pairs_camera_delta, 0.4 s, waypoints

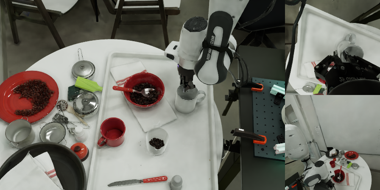R 162 -34 1266, -1 53 85, 26 82 -51, 25. Camera 1132, 0 -54 -84

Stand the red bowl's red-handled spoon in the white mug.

position x=-11 y=-30 z=-51 rotation rx=+0.6 ry=+3.5 rz=-1.7 grip=+7
